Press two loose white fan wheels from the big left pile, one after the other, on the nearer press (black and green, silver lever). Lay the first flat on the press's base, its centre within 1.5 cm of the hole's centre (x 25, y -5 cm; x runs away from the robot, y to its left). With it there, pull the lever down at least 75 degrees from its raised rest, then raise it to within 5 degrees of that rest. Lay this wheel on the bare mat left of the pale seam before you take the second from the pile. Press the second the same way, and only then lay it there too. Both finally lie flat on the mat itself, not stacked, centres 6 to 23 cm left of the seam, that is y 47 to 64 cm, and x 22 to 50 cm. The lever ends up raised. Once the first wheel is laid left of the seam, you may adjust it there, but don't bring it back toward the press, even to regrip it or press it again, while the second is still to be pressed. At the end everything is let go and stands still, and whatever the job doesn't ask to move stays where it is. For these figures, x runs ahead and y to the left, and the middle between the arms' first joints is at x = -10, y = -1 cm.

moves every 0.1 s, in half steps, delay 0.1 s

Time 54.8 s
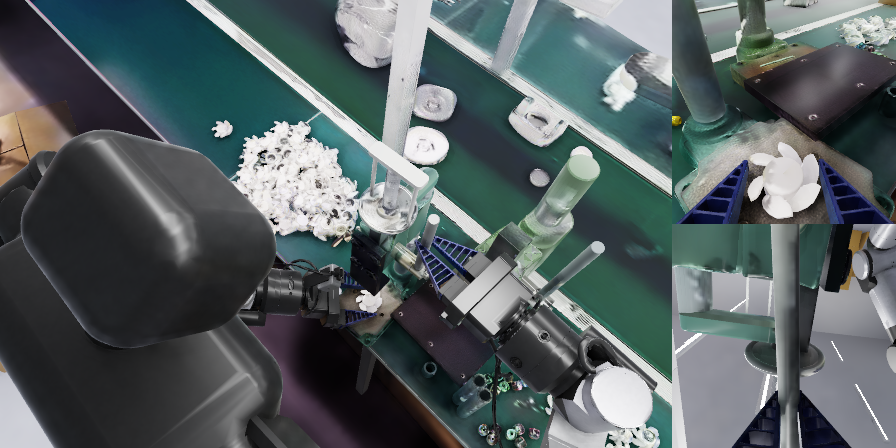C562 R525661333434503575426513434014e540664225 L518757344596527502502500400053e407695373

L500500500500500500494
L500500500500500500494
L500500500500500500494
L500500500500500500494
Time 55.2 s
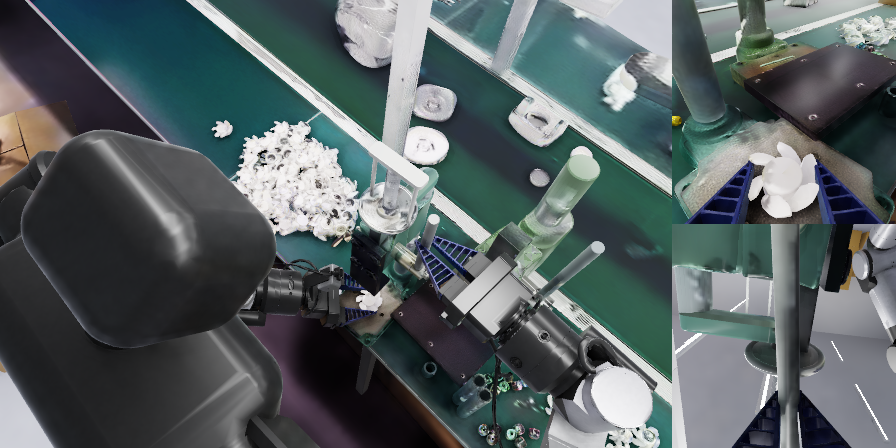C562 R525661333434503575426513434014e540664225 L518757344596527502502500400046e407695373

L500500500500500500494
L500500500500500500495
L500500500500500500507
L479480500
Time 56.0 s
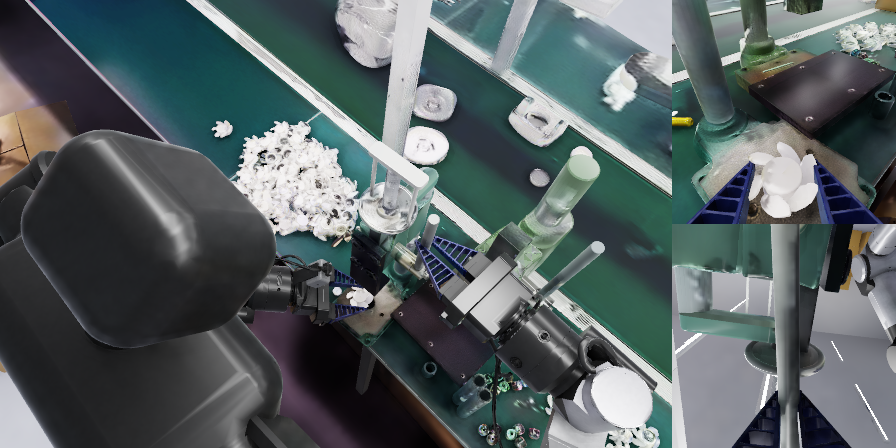C562 R525661333434503575426513434014e540664225 L513752344596527502502500400046e402692376

L496502502
L496502502
L496502502
hold
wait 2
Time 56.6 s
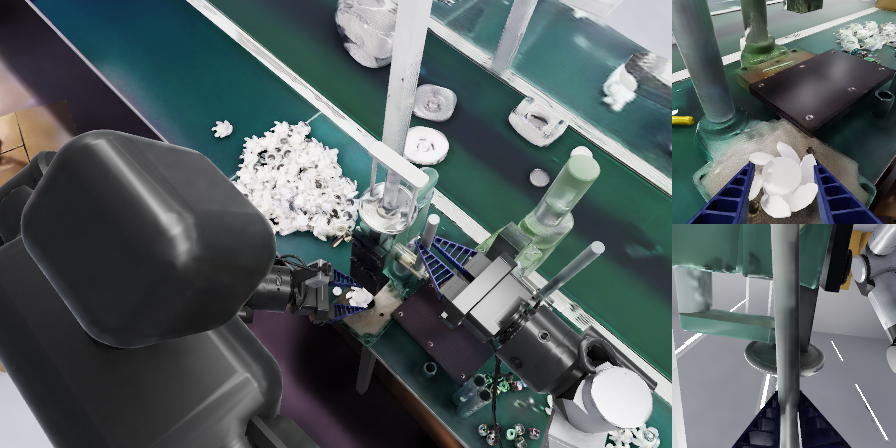C562 R525661333434503575426513434014e540664225 L513752345596527502502500400046e400692376

hold
L477494520500492500500
L456488538500482500500
L448486547500478500500
L471488527500488500500
L470492532500490500500
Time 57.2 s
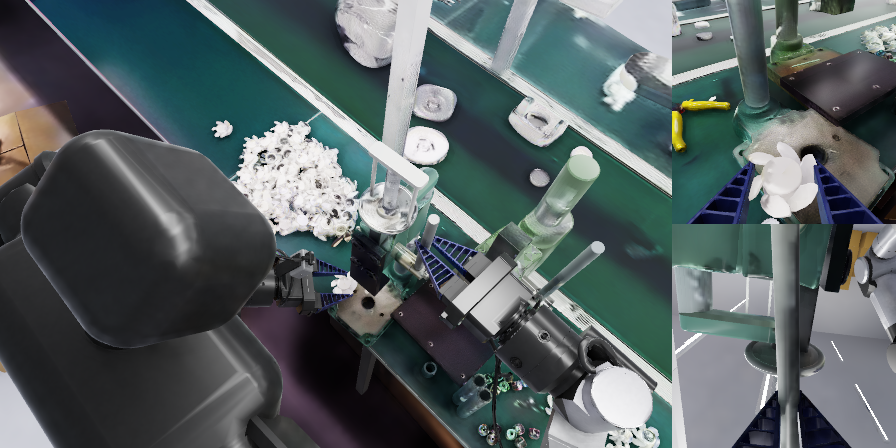C562 R525661333434503575426513434014e540664225 L504750352595528513514500401046e394690376

L459488544500484500500
L450490552500482500500
L471492530500490500500
L470494535500490500500
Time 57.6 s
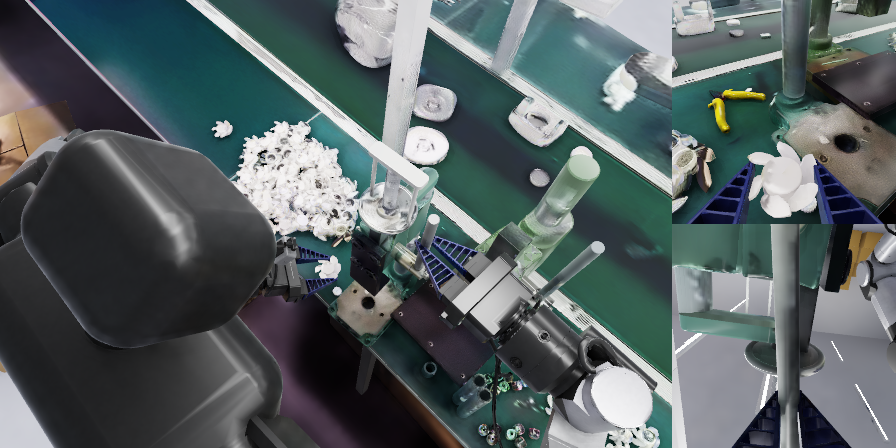C562 R525661333434503575426513434014e540664225 L495748360593528523523500403046e387688377

L461492545500488500500e463484500
L450496554500486500500e457480500
L470496532500492500500
L471496533500492500500
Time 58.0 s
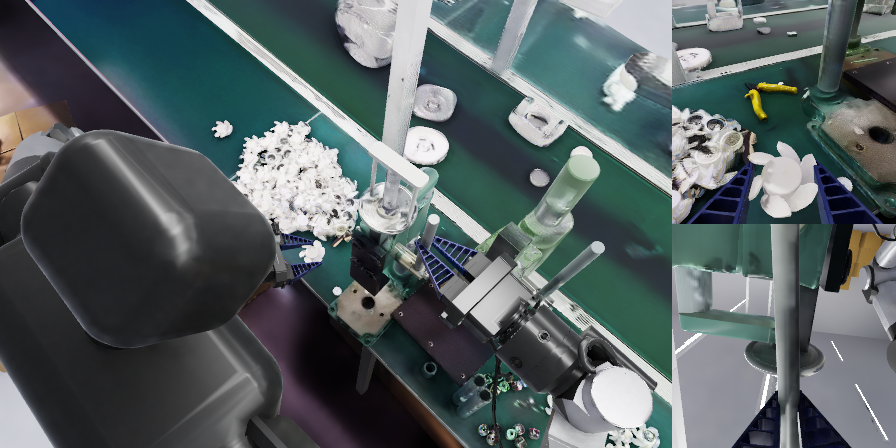C562 R525661333434503575426513434014e540664225 L487747369591528530531500405046e381684378

L462494547500490500500
L451496556502488501500
L473496534501492498500
L471498533500492500500
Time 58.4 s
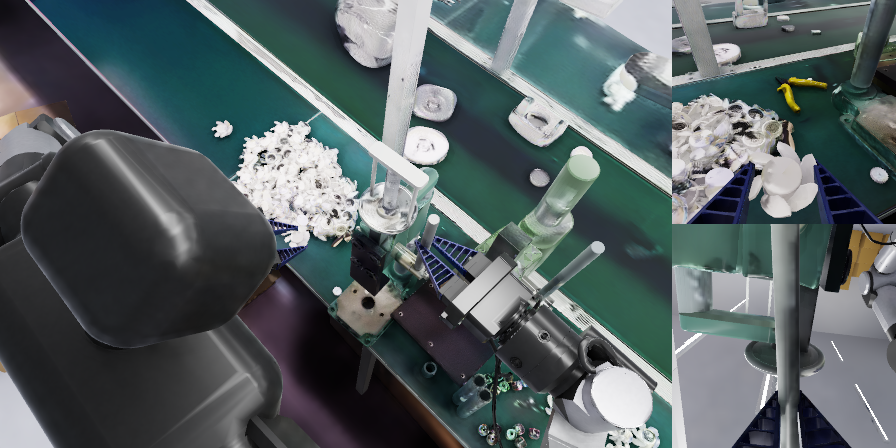C562 R525661333434503575426513434014e540664225 L480746377589528536537500407046e376679379

L459498550500490500500
L452496559502488501500
L471498536502492501500
L470498535501492498500
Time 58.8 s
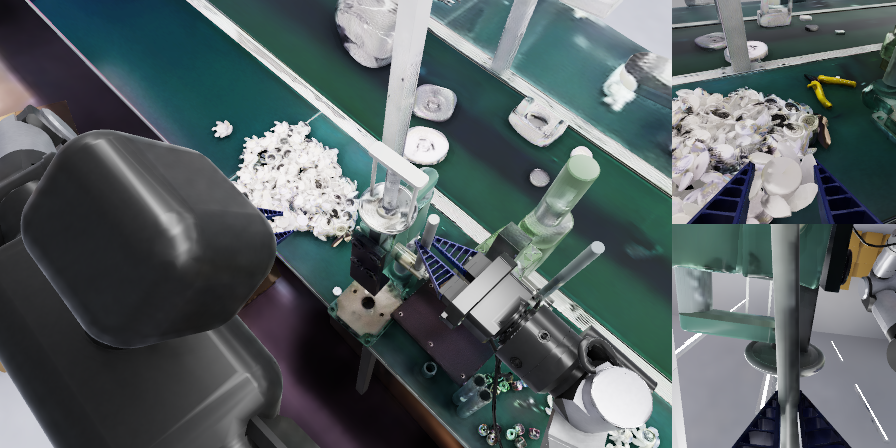C562 R525661333434503575426513434014e540664225 L472746386586528542544500410046e373675380

L459496547501490498500
L449498559502488501500
L471498536500492500500
L471498536502492501500e483488496
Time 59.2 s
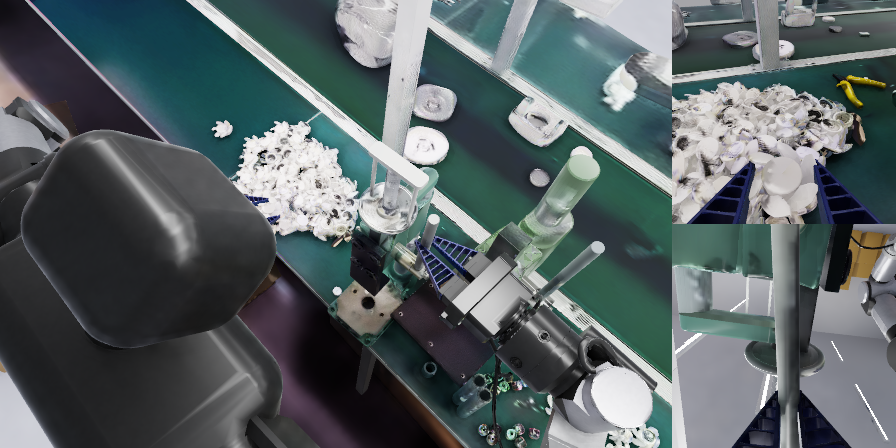C562 R525661333434503575426513434014e540664225 L464746395583528548550500413046e370671381

L461498548500488500500e480484496
L450500557502486501500
L468500536502492501500
L470500537502492501500
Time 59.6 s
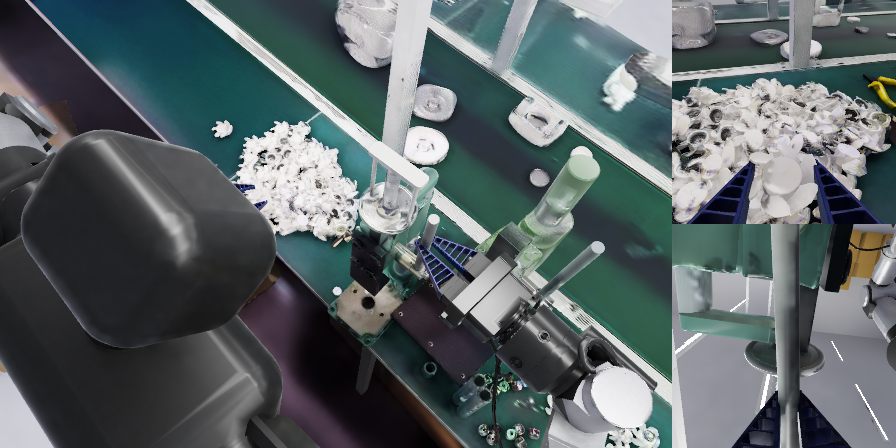C562 R525661333434503575426513434014e540664225 L456745403580528554556500417046e367668381

L459502550500488500500
L450502560503486500500
L469502539503490500500
L470502540502490501500
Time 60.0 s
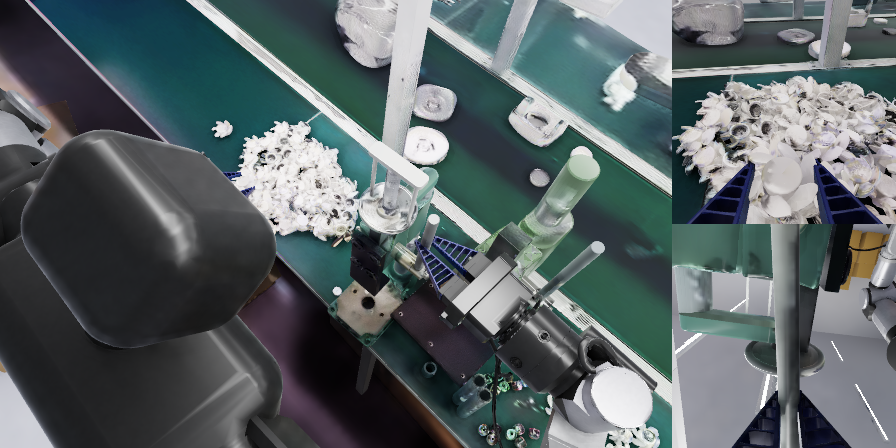C562 R525661333434503575426513434014e540664225 L448746412575527560562500422046e365666381

L461504551500486500500
L452504561502484501500
L470504537502490501500
L471504539502490501500
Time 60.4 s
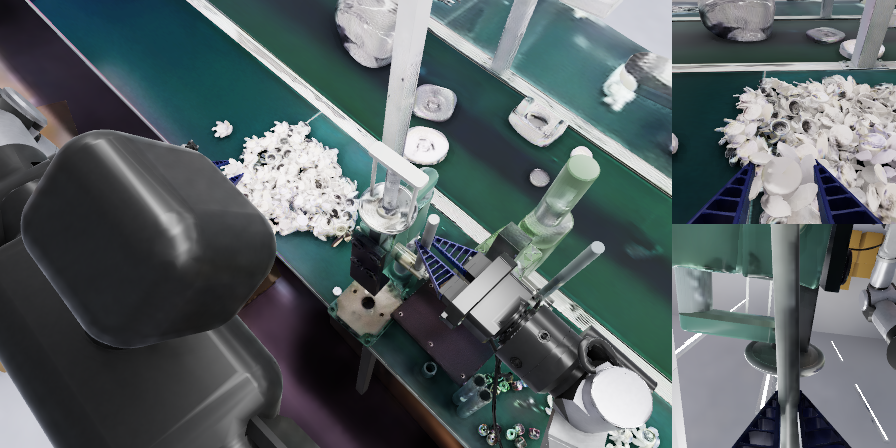C562 R525661333434503575426513434014e540664225 L440746421569528566569500428046e365665381

L461508551500484500500
L453508560502482501500
L470504537503490500500
L473508537501490498500
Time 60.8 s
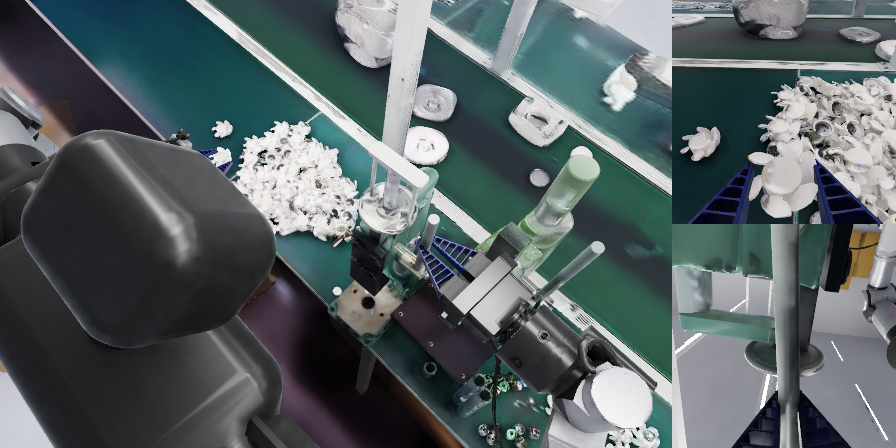C562 R525661333434503575426513434014e540664225 L433748431563528573576500435046e365665381

L462516549500484500500
L458518557502482501500
L469528547500488500500
L478536537500492500500
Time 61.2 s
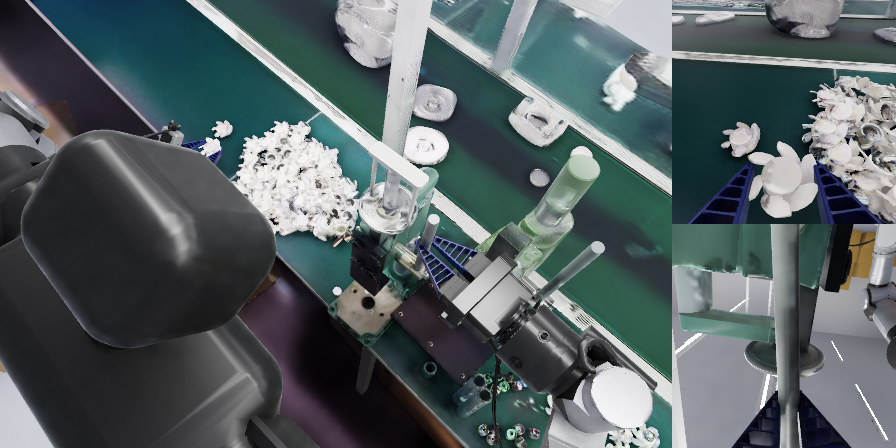C562 R525661333434503575426513434014e540664225 L425752440555528579582500443046e366668380

L484534531502494501500e508534485
L490524521e503524487
L490520515
L495522509
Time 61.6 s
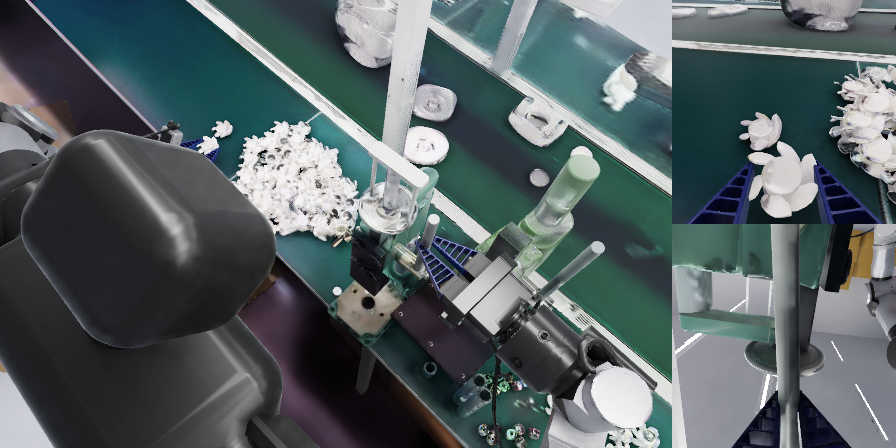C562 R525661333434503575426513434014e540664225 L422758445552527581584500445046e367673378

L499522507500498500500
L500520506
L502516504
L499514504
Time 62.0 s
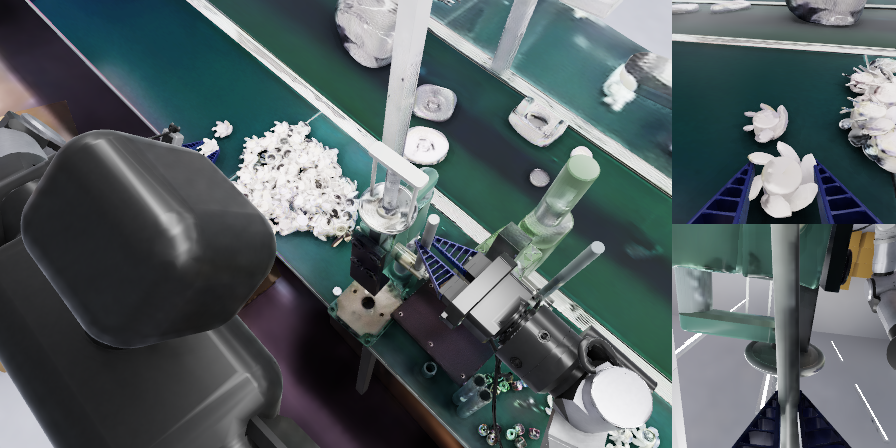C562 R525661333434503575426513434014e540664225 L422761446552527581584500446046e369677377

L499514504
L500514503
L500512503
L502508501
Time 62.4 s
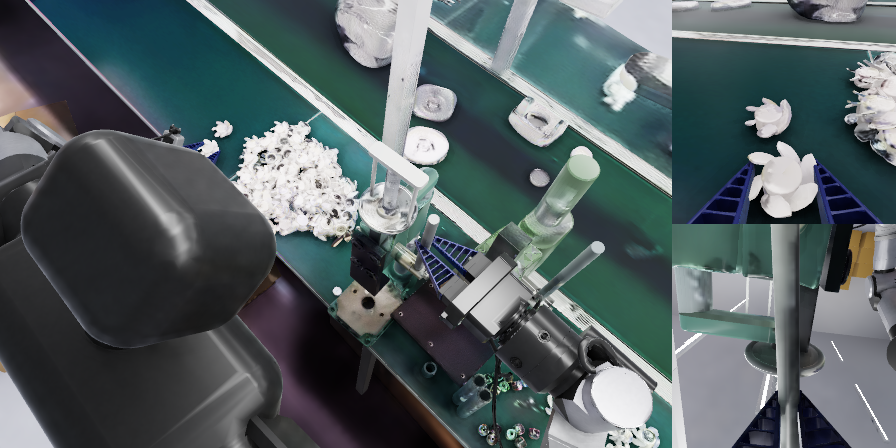C562 R525661333434503575426513434014e540664225 L421764447552527581584500446046e371678376

L503504500
L503502500
hold
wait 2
R500500500500500500537 L503502500500500500521
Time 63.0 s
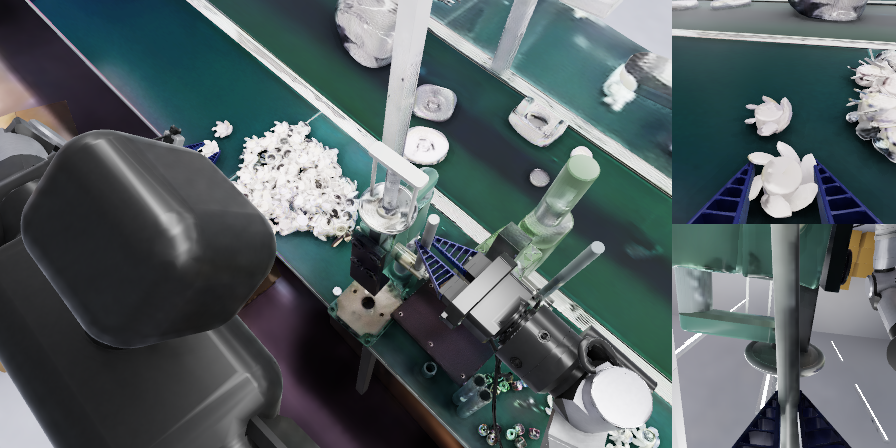C562 R525661333434503575426513434014e540664225 L421764447552527581584500446046e371679376

R500500500500500500537 L501502498500500500521
R497500500500498500528 L500502500500500500512
R497500500500498500509
hold
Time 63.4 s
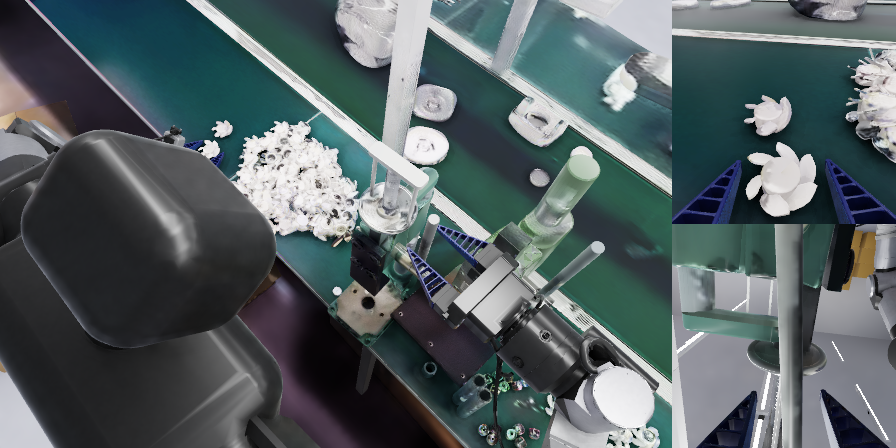C562 R526661333434503575426513434049e540664225 L421764447552527581584500446066e371679376

hold
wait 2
R508496488 L495484493
R517492478 L491470486
R525488474 L486460485
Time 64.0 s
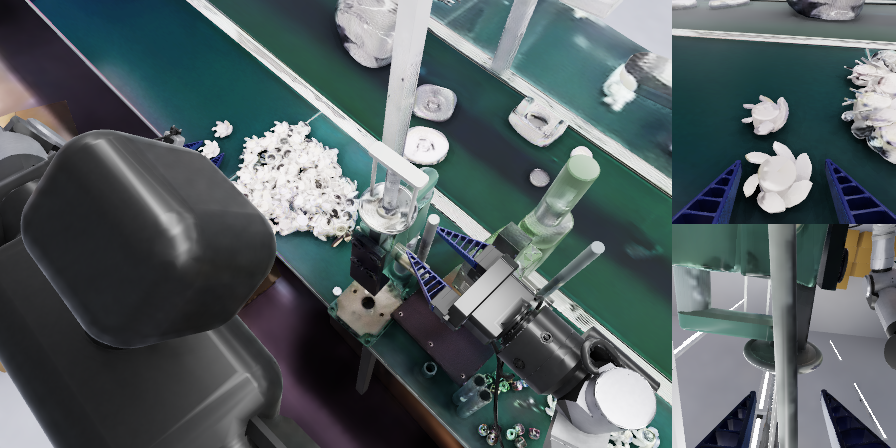C562 R526660331433503575426513434050e540664224 L421761445552528581584500446066e369677377

R525488474 L489462485
R516492485 L494476492
R513494488 L494480492
R514492483 L492476491
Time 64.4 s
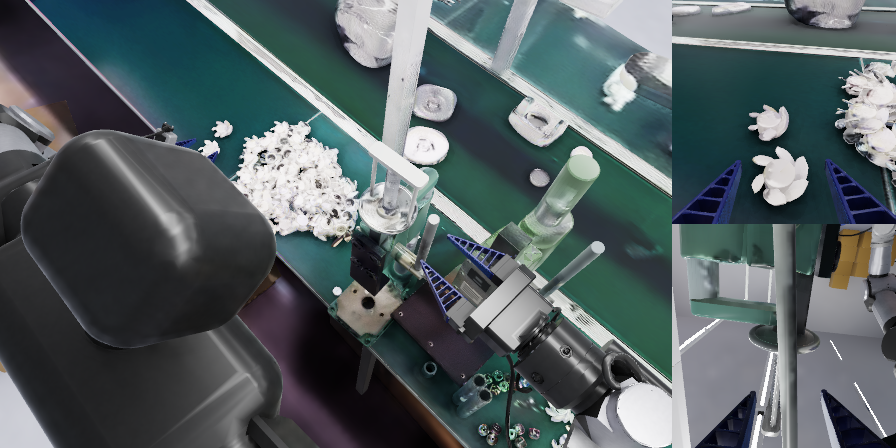C562 R530659327433503575426513434050e540662223 L419756442552528581584500446066e365671378

R517492483 L489476491
R511494491e496510499 L494484495
R508496491e494512500 L494488498
R508494491 L494486498
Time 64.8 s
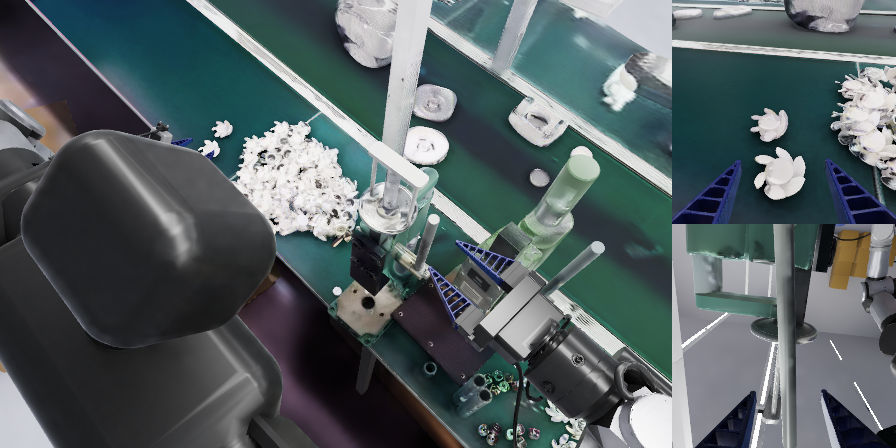C562 R532658325434503575426513434050e540662222 L418753441552528581584500446066e363668378

R509496492 L493486496
R509496492 L494488498
R508496491 L494488498
R508494491 L494488498
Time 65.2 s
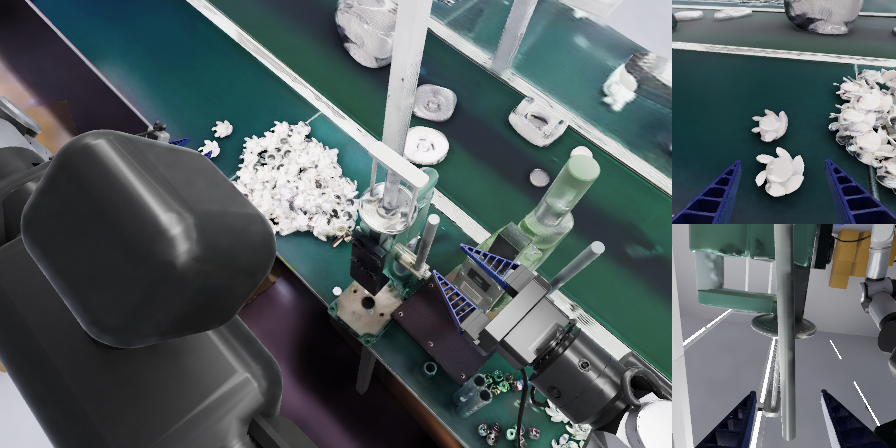C562 R533657323434503575426513434050e539662222 L417751439552528581584500446066e363666378

R507496492 L494490498
R505498497 L497492500
R504498498 L497494503
L497496503
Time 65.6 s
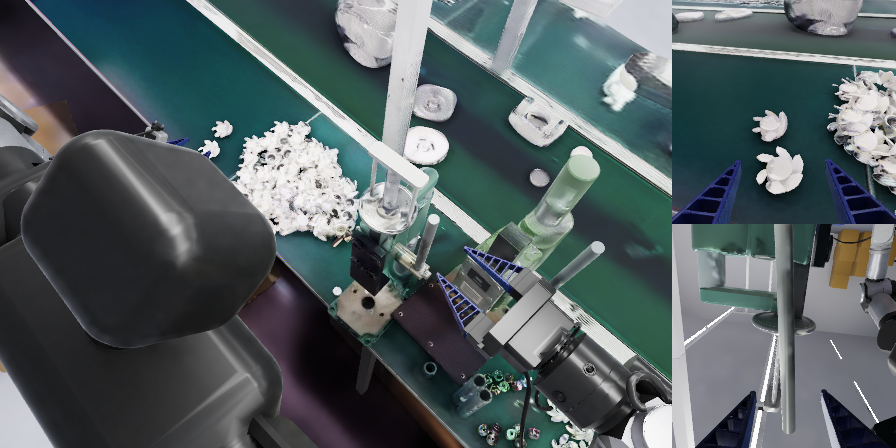C562 R534657322434504575426513434050e539662222 L417751439552528581584500446066e362665378

L497496503
L497496503
L497496503
L497496503
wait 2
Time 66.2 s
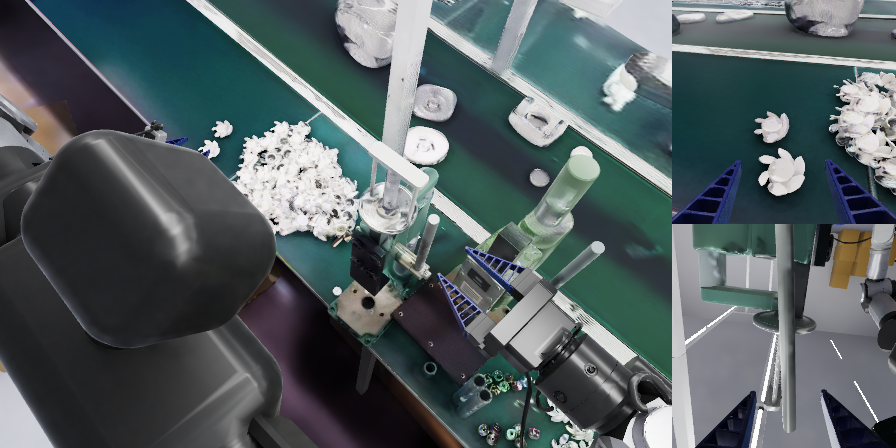C562 R534657322434503575426513434050e539662222 L417750439552527581584500446066e362665378

hold
hold
hold
hold
